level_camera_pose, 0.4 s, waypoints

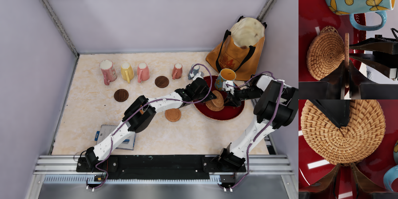R 400 827 432, -66 73 19, 27 0 96, 19. L 330 789 451, 80 43 41, 53 -84 -14, 6. Camera 855, -3 87 49, 100 4 0
R600707358434573519527500596019 L582697363580543541553416486006

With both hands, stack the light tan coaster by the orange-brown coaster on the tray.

R600707357434573518527501596018 L581700363581545539553416486000
